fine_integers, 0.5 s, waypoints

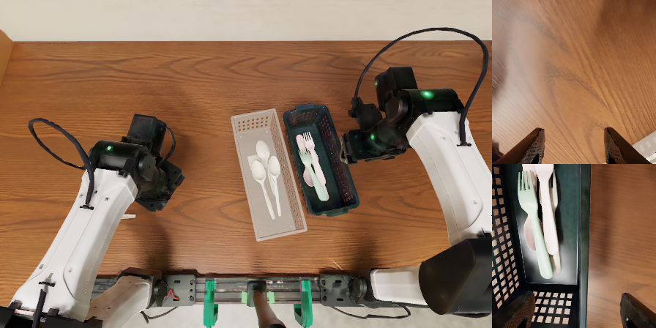R 302 -226 155, 5 10 -99, 17 -98 -9, 57. L 223 208 126, 5 -6 -100, 84 -54 7, 40. Camera 64 32 786, 33 0 -95, 0 -100 0
30237,-22622,15488,-30306,-2569,-850,5702,22284,20786,12630,26907,14742,186,4041

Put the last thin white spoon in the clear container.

31948,-27865,17434,-30192,-2849,-1151,7635,20307,29451,10429,25424,18077,-44,4096
